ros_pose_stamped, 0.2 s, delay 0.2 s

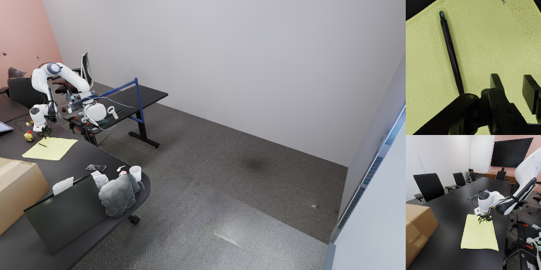R 526 119 57, -6 -30 -95, -100 6 5, 26. Camera 1096 2337 1281, -67 -48 -56, -58 81 0
pose: {position: {x: 0.5264, y: 0.1192, z: 0.0565}, orientation: {x: 0.682, y: -0.715, z: 0.087, w: 0.127}}
gripper: {position: 0.0259}

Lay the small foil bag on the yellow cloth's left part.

pose: {position: {x: 0.4422, y: 0.1531, z: 0.0627}, orientation: {x: 0.462, y: -0.871, z: 0.003, w: 0.165}}
gripper: {position: 0.0358}
